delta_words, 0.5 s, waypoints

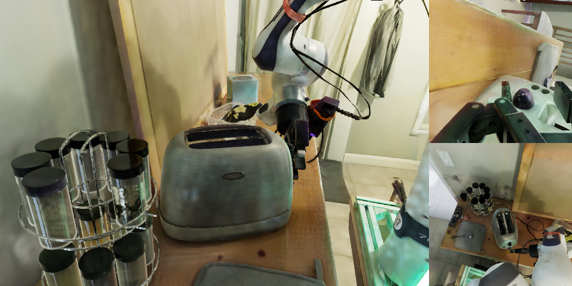R 180 346 559, -6 51 -86, 9 -85 -52, 46. Camera 422, -1 44 90, 100 1 0

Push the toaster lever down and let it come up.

R right 2 up 94 near 11 tipaway 25 cw 4 tipleft 6 close 40
